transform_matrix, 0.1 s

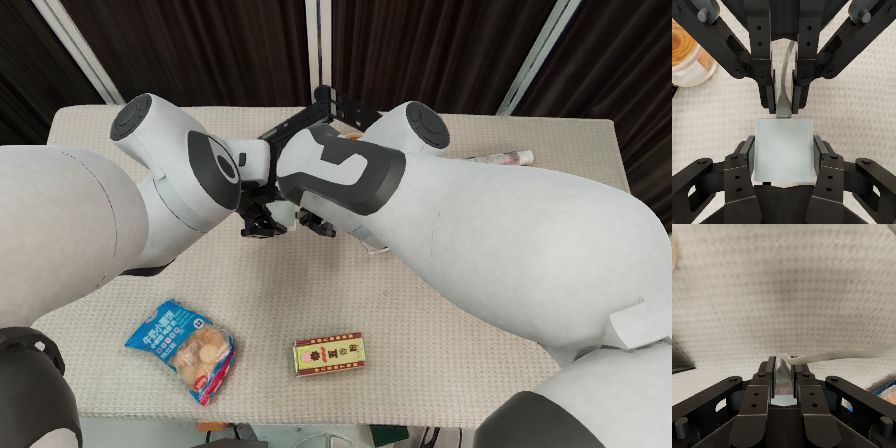R 491 57 96, -2 48 -88, -100 -6 0, 14. L 488 110 96, 2 -44 -90, -100 -6 1, 47. Camera 177 -4 869, 36 2 -93, 6 -100 1
right matrix: 0.051 -0.998 -0.024 0.491 -0.878 -0.057 0.475 0.057 -0.476 -0.003 -0.879 0.096; gripper: 0.014
left matrix: 0.056 -0.998 0.022 0.488 -0.896 -0.059 -0.440 0.110 0.441 0.005 -0.898 0.096; gripper: 0.047

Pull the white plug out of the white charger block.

right matrix: 0.051 -0.998 -0.024 0.490 -0.881 -0.057 0.469 0.055 -0.470 -0.003 -0.883 0.099; gripper: 0.000
left matrix: 0.054 -0.998 0.016 0.486 -0.895 -0.056 -0.443 0.109 0.444 0.010 -0.896 0.096; gripper: 0.006
